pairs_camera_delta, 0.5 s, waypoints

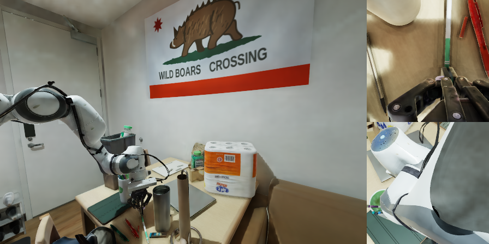R -220 474 763, 13 99 -10, -91 8 -42, 6. Camera 575, -2 -99 -11

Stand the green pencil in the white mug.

position x=-59 y=-211 z=-23 rotation rx=+22.9 ry=-18.8 rz=+14.3 grip=-6
